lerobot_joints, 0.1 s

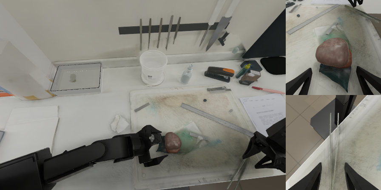R joints -59 78 111 -109 31 45 -36, 236 -359 45, -42 40 -82, 70 71 -1, 40. L joints 11 -32 -70 109 20 -12 -22, 300 -49 36, 15 -85 -50, -99 -17 0, 82. Torso joints 45. Base. Camera 219 27 543, 51 -2 -86, -2 -100 1
{"right_j1.pos": -58.6, "right_j2.pos": 78.0, "right_j3.pos": 111.3, "right_j4.pos": -108.7, "right_j5.pos": 31.3, "right_j6.pos": 45.4, "right_j7.pos": -35.9, "right_grip.pos": 40, "left_j1.pos": 11.0, "left_j2.pos": -31.9, "left_j3.pos": -69.5, "left_j4.pos": 108.7, "left_j5.pos": 19.7, "left_j6.pos": -11.5, "left_j7.pos": -22.3, "left_grip.pos": 82, "t1.pos": 44.7, "forward.pos": 0.0, "left.pos": 0.0, "turn_left.pos": 0.0}

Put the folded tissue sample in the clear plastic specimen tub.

{"right_j1.pos": -58.6, "right_j2.pos": 78.0, "right_j3.pos": 111.3, "right_j4.pos": -108.7, "right_j5.pos": 31.3, "right_j6.pos": 45.4, "right_j7.pos": -35.9, "right_grip.pos": 40, "left_j1.pos": 11.0, "left_j2.pos": -30.5, "left_j3.pos": -69.5, "left_j4.pos": 107.5, "left_j5.pos": 19.1, "left_j6.pos": -11.5, "left_j7.pos": -22.3, "left_grip.pos": 84, "t1.pos": 44.7, "forward.pos": 0.0, "left.pos": 0.0, "turn_left.pos": 0.0}
